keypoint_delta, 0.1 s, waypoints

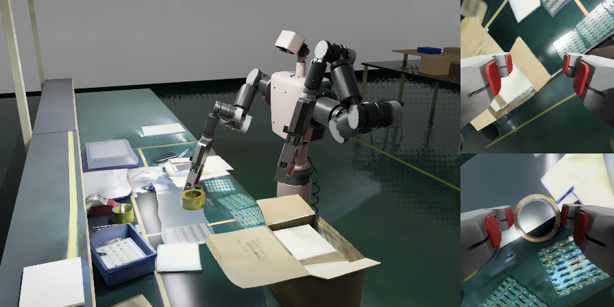R -187 846 1847, -31 95 8, 26 0 97, 97. L 177 551 1297, -26 96 -10, 36 19 91, 106. Camera 865, 0 34 94, 100 0 0

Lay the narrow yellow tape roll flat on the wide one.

R500501500504500510498499494 L500500500502501504499500495
